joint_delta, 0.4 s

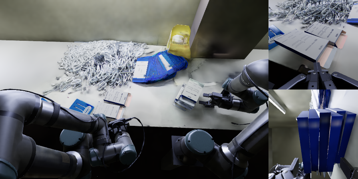R joints -128 -123 -117 -115 152 -84, 311 -411 80, 20 98 -6, -3 -5 -100, 87. L joints -162 -82 -158 -37 140 -100, 133 120 70, 73 31 -61, 39 -92 0, 1. Camera -189 -13 939, 54 4 -84, 5 -100 -1

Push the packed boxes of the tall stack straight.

R495498504498495499496 L500500500500500500499
